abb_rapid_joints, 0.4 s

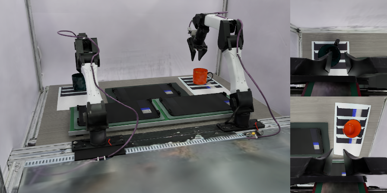R joints 1 121 125 -63 1 1, 496 -298 188, 52 1 -86, 0 -100 -1, 37. L joints 2 142 132 -31 1 1, 641 324 110, 76 0 -65, 0 -100 0, 43. Camera -914 343 565, 90 -22 -38, -24 -97 0
T_ROB_R: MoveAbsJ [0.8,121.3,125.2,-62.7,0.5,0.9], vmax, fine, tool0;
T_ROB_R: g_MoveTo 36.9;
T_ROB_L: MoveAbsJ [2.1,142.1,132.5,-31.2,1.5,1.4], vmax, fine, tool0;
T_ROB_L: g_MoveTo 43.1;

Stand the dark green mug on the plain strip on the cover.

T_ROB_R: g_MoveTo 37.6;
T_ROB_L: MoveAbsJ [1.8,144.8,130.9,-27.8,0.8,1.0], vmax, fine, tool0;
T_ROB_L: g_MoveTo 42.4;
